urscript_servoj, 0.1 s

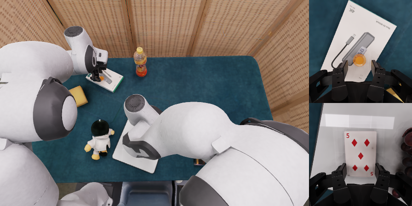R joints 26 21 13 -139 -14 160 93, 360 75 30, 0 1 -100, -100 -8 0, 52. L joints 0 32 8 -112 -7 144 53, 611 339 62, 0 0 -100, -100 -8 0, 46. Camera 169 -7 878, 35 3 -93, 10 -100 1
servoj([0.4607, 0.3751, 0.2347, -2.4303, -0.2405, 2.7901, 1.6163]) # right
rq_move(99) # right
servoj([0.0071, 0.5586, 0.1379, -1.9560, -0.1191, 2.5064, 0.9261]) # left
rq_move(117) # left

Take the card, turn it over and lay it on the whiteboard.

servoj([0.4618, 0.3804, 0.2324, -2.4253, -0.2455, 2.7914, 1.6181]) # right
rq_move(219) # right
servoj([0.0082, 0.5482, 0.1372, -1.9675, -0.1207, 2.5070, 0.9285]) # left
rq_move(116) # left
